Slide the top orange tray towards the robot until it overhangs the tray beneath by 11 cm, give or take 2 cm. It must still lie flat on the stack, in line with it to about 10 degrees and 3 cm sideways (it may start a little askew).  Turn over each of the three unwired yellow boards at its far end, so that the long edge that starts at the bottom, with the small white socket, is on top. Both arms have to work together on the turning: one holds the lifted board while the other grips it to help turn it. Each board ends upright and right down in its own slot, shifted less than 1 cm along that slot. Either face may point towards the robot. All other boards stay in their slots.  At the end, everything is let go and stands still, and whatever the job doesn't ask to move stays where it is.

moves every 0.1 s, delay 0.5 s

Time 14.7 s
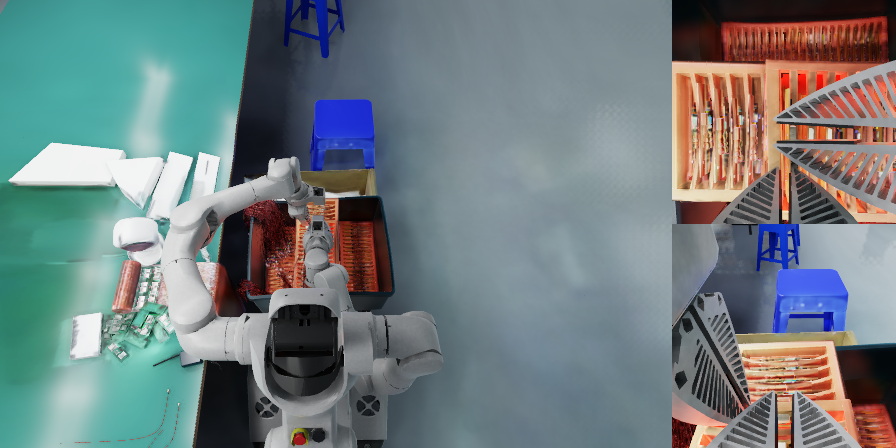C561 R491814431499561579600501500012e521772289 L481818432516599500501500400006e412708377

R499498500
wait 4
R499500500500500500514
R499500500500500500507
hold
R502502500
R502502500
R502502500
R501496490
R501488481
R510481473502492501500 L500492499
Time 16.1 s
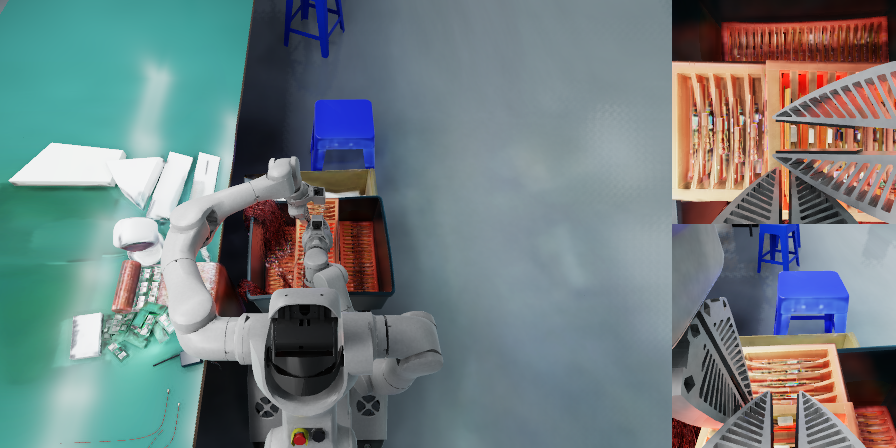C561 R490813431499561579600502500020e520772289 L481817432516599500501500400006e412708377

R522479470505485502500 L500483499e499480502
R531480470507479502500 L500474500e497472502
R532482470508475502500 L499467507502499499495
R533480471509473502506 L501466498501499493495
R530482468508472502506 L503467488500499487495
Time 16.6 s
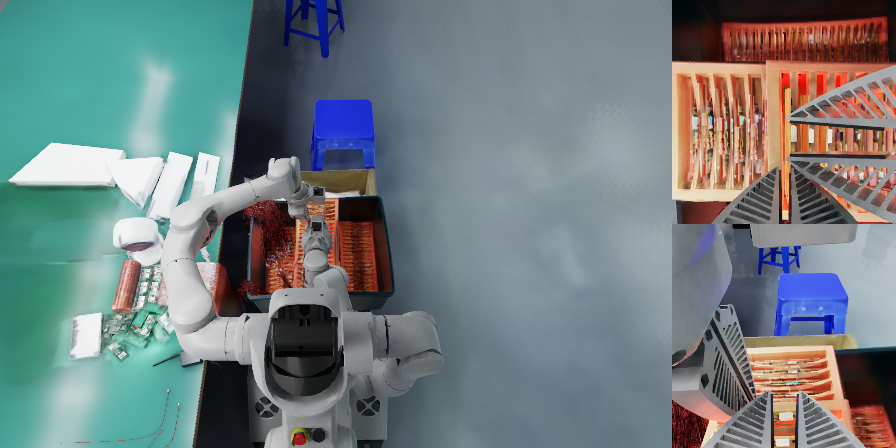C561 R491809428497560580600502502020e524772286 L481817432516599500501500400006e412707377

R524483467507473503500 L502474483500499484495e451498478
R520485467507473504500 L502481478499500482495e451504472
R514484469507474506500 L502479480500499481495
R510481471506475508500 L502483478500499482495
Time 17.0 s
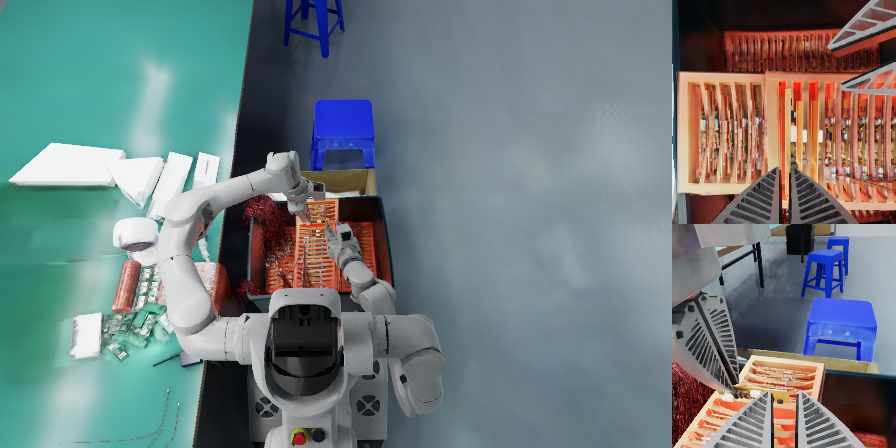C561 R505798420471550582595505530020e553773275 L482808431518598500501500400006e409701377

R503476475506476511500 L501486475499500482495
R499473478507477512500 L502484476499500481495
R494468483508478513500 L502484477499499481495
R489465485507479514500 L502484476499499482495
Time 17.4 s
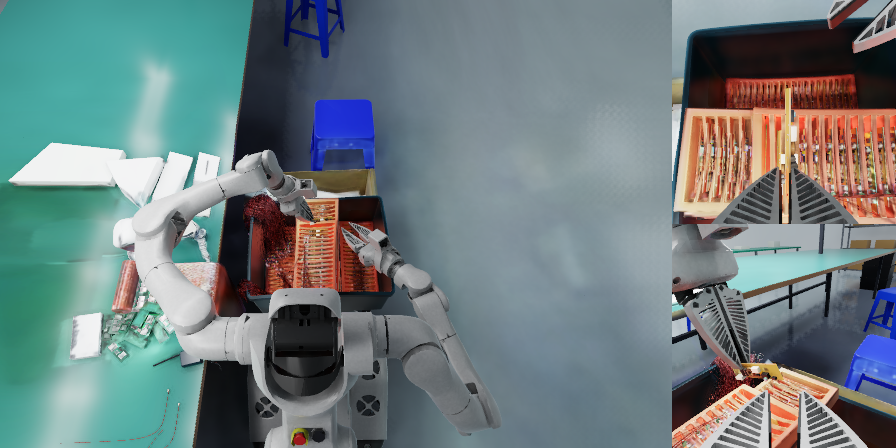C561 R515788410440537571577503564024e581762267 L485796425541591501501500400006e392701368

R486464485507479515500 L502484476499500482495
R486463486508478515500 L503483477499500481495
R487463487508479515500e508505550 L504483478499499481495
R487462488508480515500e516495550 L504483477500499481495
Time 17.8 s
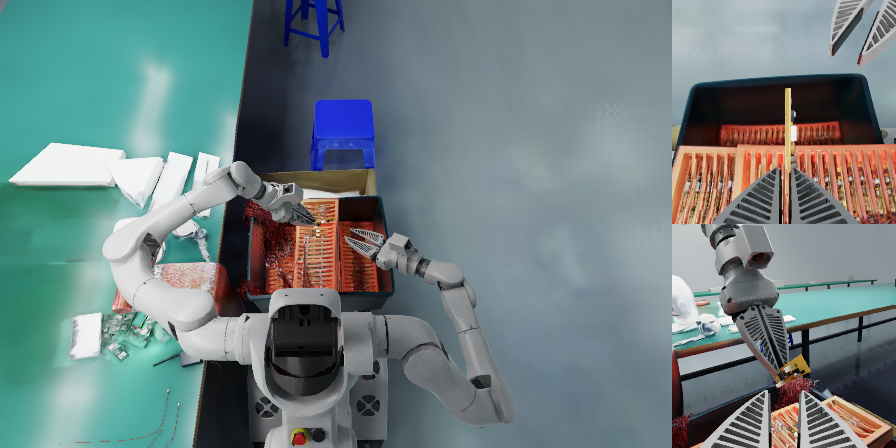C561 R515779399414520548550507586024e588760273 L488787416564577501501500400006e377705354

R492472491506484510500 L504482477500500481495e491510475
R496478496505489507500 L504481477499500481495e494512479
R500488500504495503500 L504487473497500482495
R504495503503499499500e517484512 L503485474499500482495
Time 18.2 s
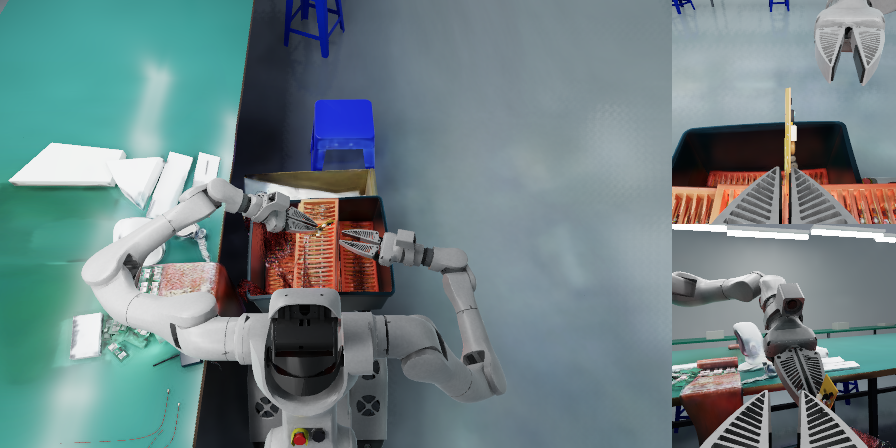C561 R509766391402497519519507598024e589764289 L490779407582557501502499400006e369707340

R502497501e513487506 L503482477499500481495
R502499502 L504483478499499481495
R501498502 L504487482499500486495
R501498501 L503490486499500489495
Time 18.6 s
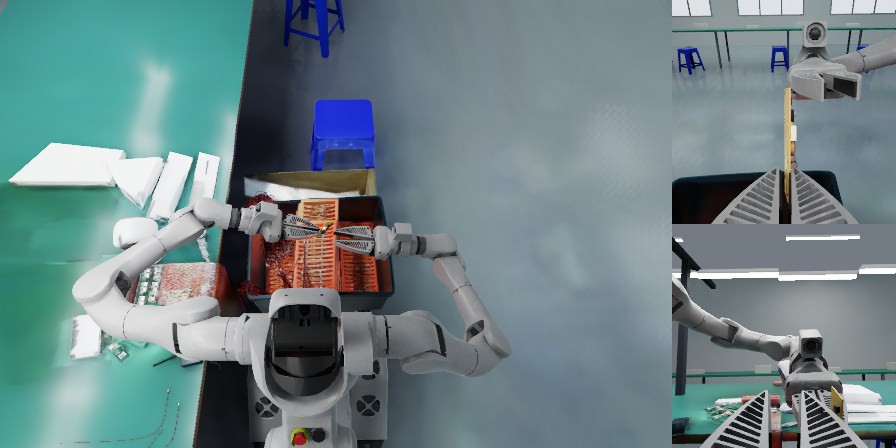C561 R504756386402481498498503600024e596760303 L492770399595532502502500400006e366710332

Re507493504 L502495493500500494495e501512495
Re506493504 L501500496e501508495
L500504496
L500504497
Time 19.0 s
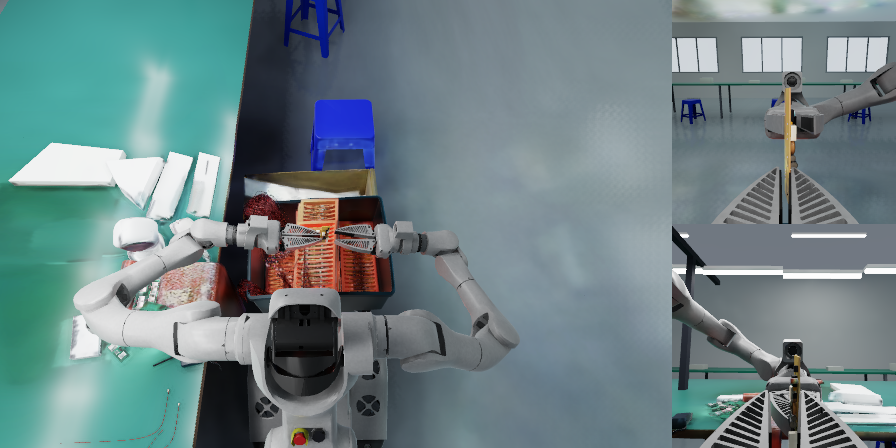C561 R505756387402482497497501600024e600756306 L494763390600507502502499400006e366715328

L500502498
L500502498
L500502499
hold
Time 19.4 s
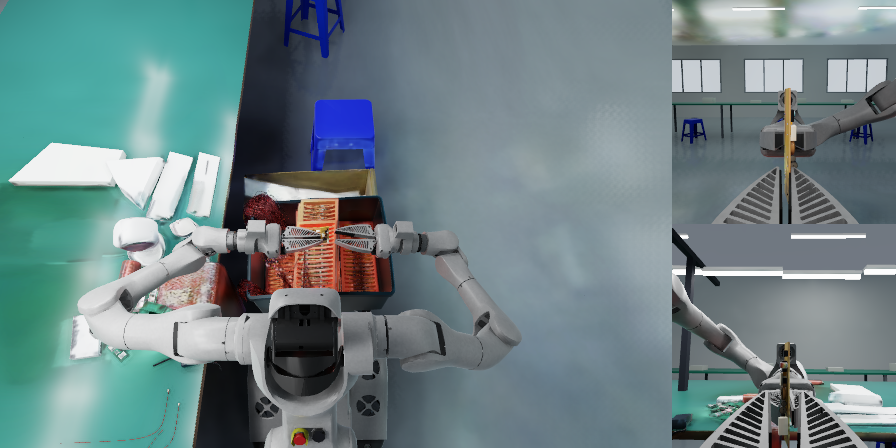C561 R505755387402482497497501600024e601755306 L495760388600499503503499400006e366719327

hold
R493498501
R486497501
R481497499
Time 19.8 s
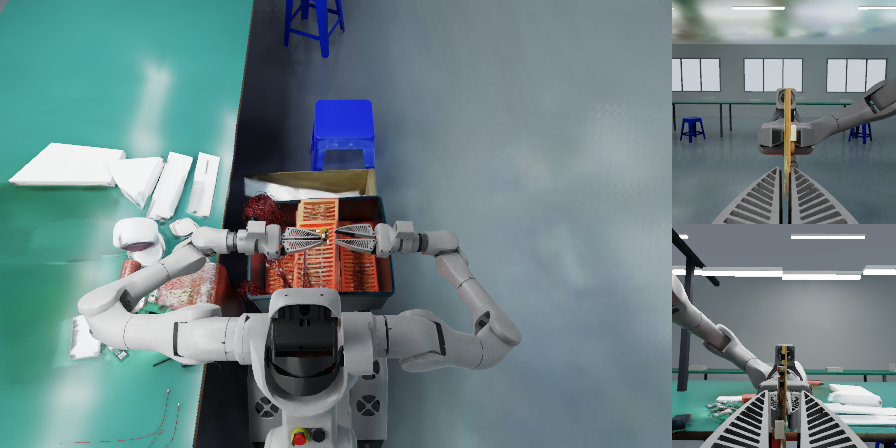C561 R505755387402482498497501600024e601754306 L495761388600500502502498400006e366719327

R480498498500498499500
R485499498e504495507
R491500499e506493506
R498498501501500499476
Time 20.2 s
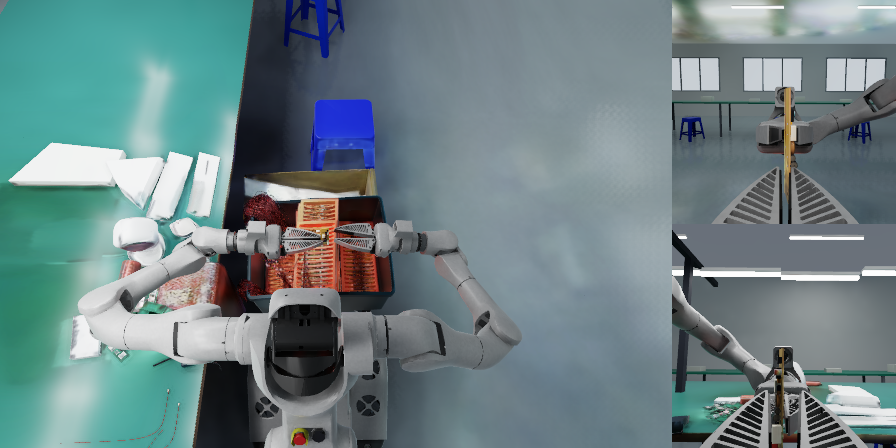C561 R503754387402481498498501600024e601754307 L495761387600500502502498400006e366719327

R500498500500500500476
R500499499500500500492
R500499500500500500494
R500499500500500500494
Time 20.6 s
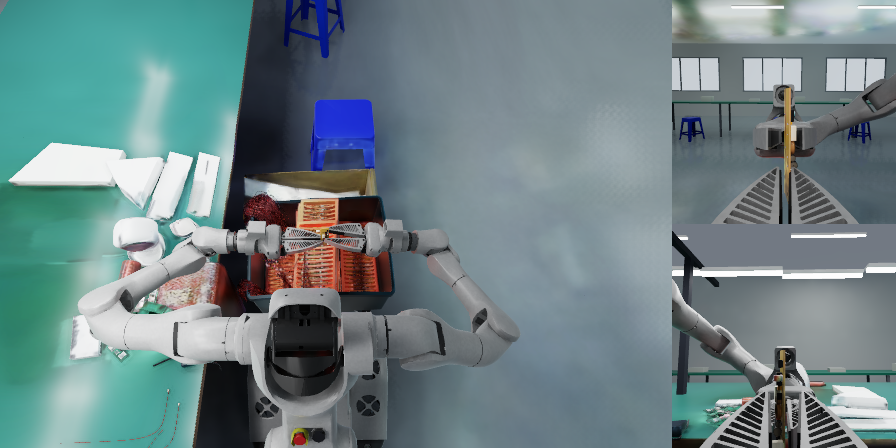C561 R497754387402482497496502600024e601754308 L495761387600500502502499400006e366719327

R500500500500500501494
hold
hold
hold
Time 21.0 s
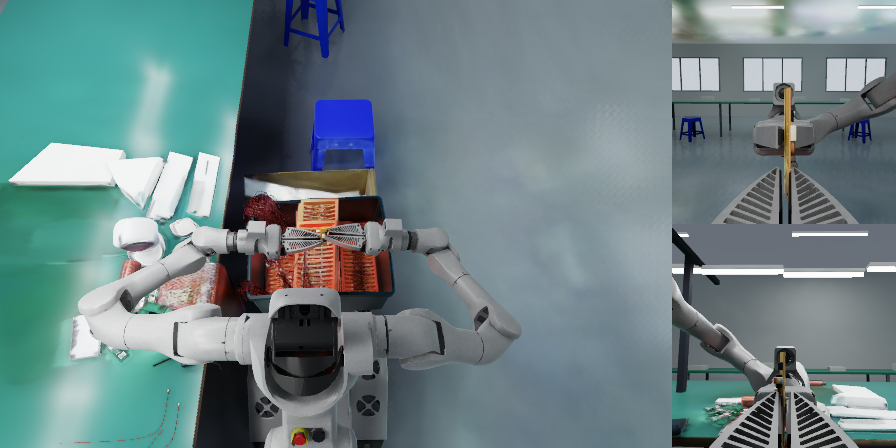C561 R497754387402482497496501600007e602753309 L495761388600500502502499400006e366719327

hold
L500500499500500500519
L500500499500500500519
L500500500500500500515
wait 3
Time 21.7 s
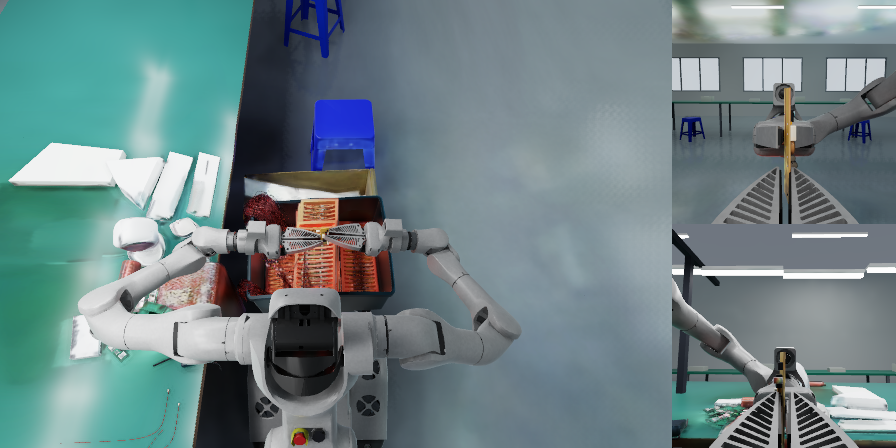C561 R497754387402482497496501600007e602754309 L495761388600500502502499400007e366719327

hold
L494499500
L489499500
R506505502500500496494 L482499502
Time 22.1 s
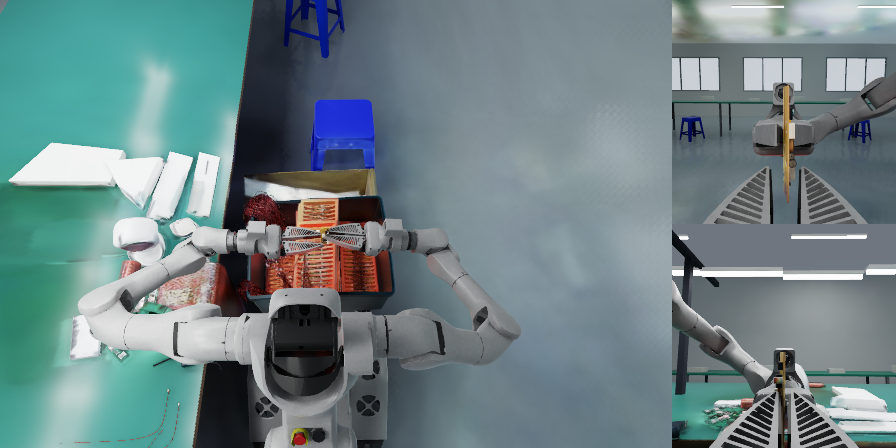C561 R497753387402481497497501600007e602754309 L495761388600500502502499400023e366719327

R512509505500500493494e512485505 L478499503
R507516513500500486494 L476504508500500503500
R499519519500500480494 L476507513500500506500
R494521521501500476494 L479511521500499510500
R494521521501500476494 L482514525501499513500
R494521522500501476494 L484516526501500514500e500497500
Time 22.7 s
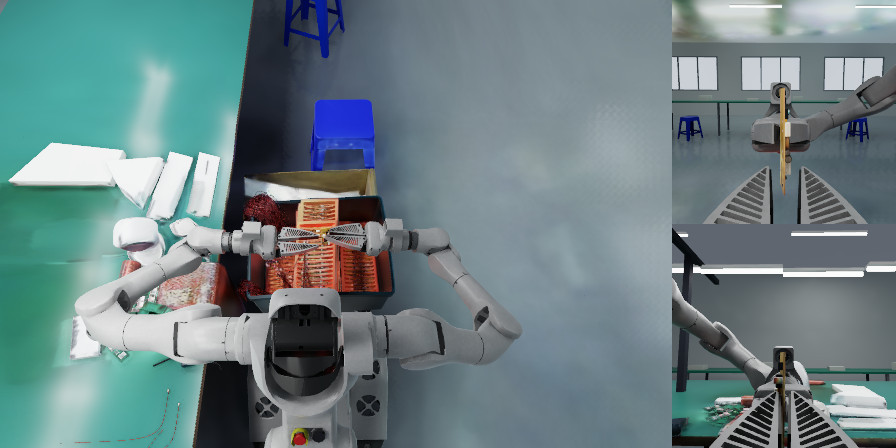C561 R498755387401484497496502600007e603752310 L490761387600500501501498400023e366717326

R494520523501501476494 L484516527501500513500e501501502
R494519523501500477494e493497531 L486523521498499513500
R494518524501500477494e488501536 L486519523499500513500
R492516523501500478494 L485513526501500513500
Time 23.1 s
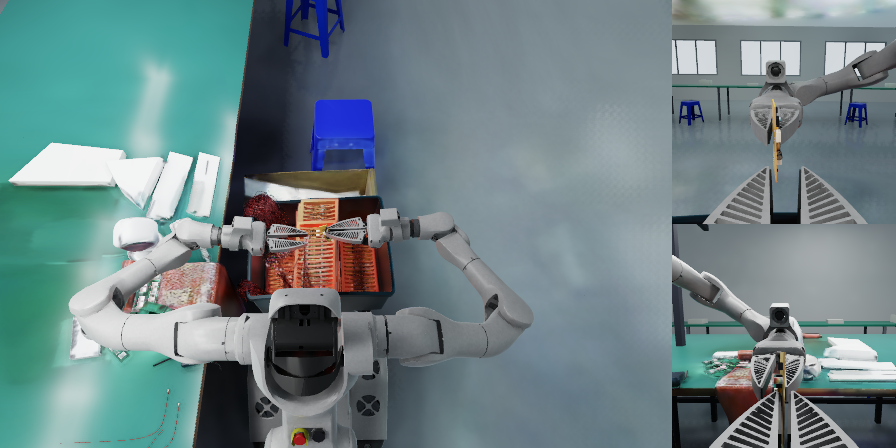C561 R498763394401511497497502600007e608744316 L482765391599510501501498400023e365714326

R492514523502500478494 L486513527501500513500
R492512525502500478494 L486513527501500512500
R491511525502500478494 L486513527501500512500e506506513
R491510526502500478494 L486514526501500513500
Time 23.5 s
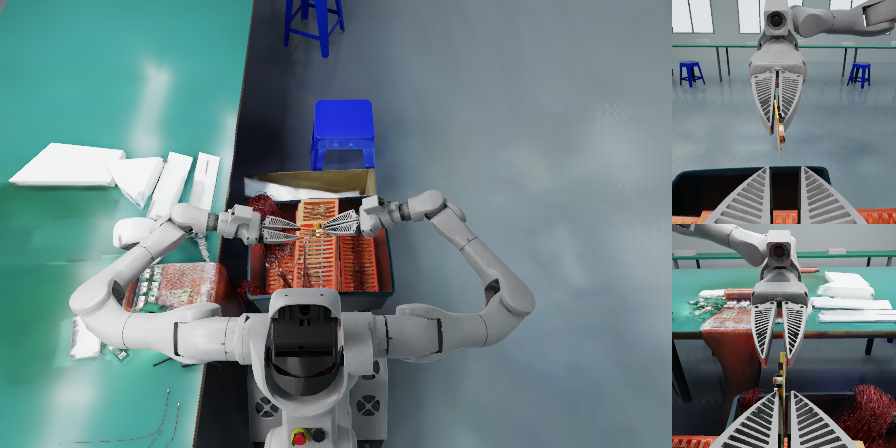C561 R496773402410543497498503600007e607739327 L476773400596530500501498400023e365712327

R490509526502500478494 L488514525500499512500
R491509527502500478494e464468553 L488513526501500512500
R490508527502500478494e461462550 L487512526501500512500
R492505534504501478494 L490509524501500511500
